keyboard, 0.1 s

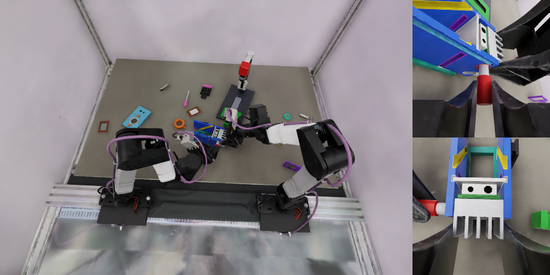R 94 820 458, -83 52 21, 28 5 96, 50. L 50 810 404, 49 18 85, 61 -77 -19, 18. Camera 869, 1 87 49, 100 -2 0

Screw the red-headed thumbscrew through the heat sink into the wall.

R> x14 L> d1 w1 j1 x5
